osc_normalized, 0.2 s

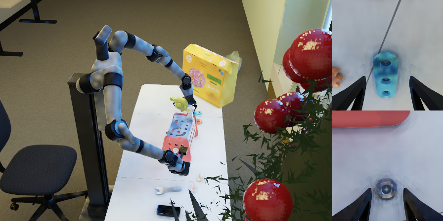R 415 -185 31, 9 54 -84, 99 -15 1, 40. L 427 391 34, 16 8 -98, -40 92 1, 55. Camera 500 -1527 1342, -10 82 -56, 99 12 0

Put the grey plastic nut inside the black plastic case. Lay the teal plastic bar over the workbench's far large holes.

[0.003, 0.010, -0.015, 0.000, 0.000, 0.000, 0.10, 0.002, 0.002, -0.020, 0.000, 0.000, 0.000, -0.24]
